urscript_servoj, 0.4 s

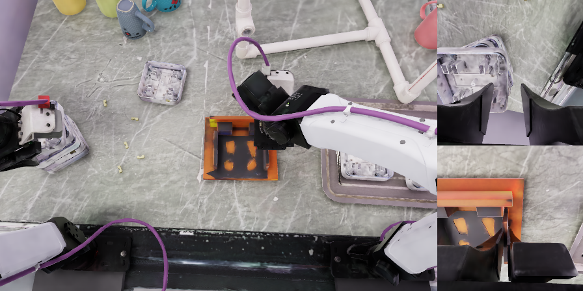R joints 46 99 60 -34 15 43, 248 -80 41, 39 1 -92, 1 -100 -1, 7. L joints 33 79 60 -78 20 108, 188 390 125, 11 -35 -93, -96 -27 -1, 46. Camera -2 7 706, 34 3 -94, 3 -100 -2
servoj([0.8054, 1.7299, 1.0385, -0.5938, 0.2695, 0.7530]) # right
rq_move(233) # right
servoj([0.5710, 1.3750, 1.0547, -1.3681, 0.3574, 1.8801]) # left
rq_move(119) # left

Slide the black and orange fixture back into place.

servoj([0.8046, 1.7349, 1.0472, -0.6101, 0.2672, 0.7611]) # right
rq_move(255) # right
rq_move(117) # left
